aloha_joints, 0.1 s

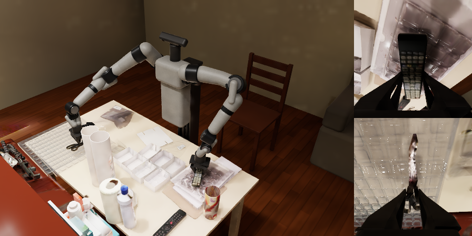R joints -46 33 -43 -46 -111 -66 -5, 504 -351 66, 0 -1 -100, 10 100 -1, 28. L joints -33 97 -75 -118 -64 -22 -29, 234 351 73, 0 0 -100, -45 89 0, 43. Torso joints 657. Base. Camera 1223 1061 1254, -62 -54 -56, -66 75 0
[-0.573, 1.687, -1.316, -2.067, -1.121, -0.377, -0.512, 0.48, -0.795, 0.575, -0.754, -0.797, -1.932, -1.146, -0.096, 0.32, 0.657, 0.000, 0.000, 0.000]

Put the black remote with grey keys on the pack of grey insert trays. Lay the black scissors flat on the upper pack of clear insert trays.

[-0.563, 1.686, -1.320, -2.063, -1.130, -0.365, -0.505, 0.40, -0.782, 0.508, -0.674, -0.723, -2.092, -1.153, -0.016, 0.21, 0.657, 0.000, 0.000, 0.000]
